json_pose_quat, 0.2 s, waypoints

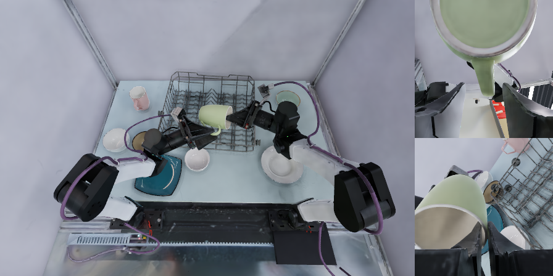R 320 -53 263, 50 87 -2, 57 -35 -74, 5. L 242 14 275, 36 -91 19, -4 19 98, 43. Camera -119 12 855, 51 2 -86, 1 -100 -2
{"right": {"position": [0.320, -0.053, 0.263], "rotation": [0.566, -0.711, -0.077, -0.411], "gripper": 0.005}, "left": {"position": [0.242, 0.014, 0.275], "rotation": [0.760, 0.623, 0.130, 0.133], "gripper": 0.043}}

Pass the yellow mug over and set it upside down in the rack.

{"right": {"gripper": 0.000}, "left": {"position": [0.241, 0.015, 0.277], "rotation": [0.761, 0.622, 0.128, 0.135], "gripper": 0.042}}
